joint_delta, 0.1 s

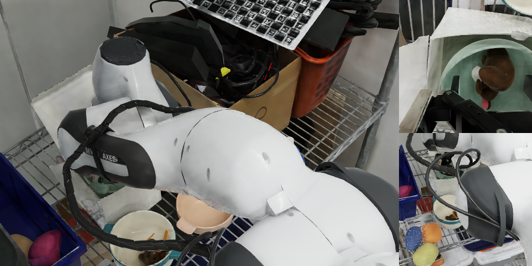R joints -6 61 -3 -63 9 135 -24, 813 -97 116, 20 4 -98, -18 98 1, 79. Camera 169 237 1030, 49 -43 -76, -66 -76 0

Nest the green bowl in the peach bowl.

R502509498513498499503510
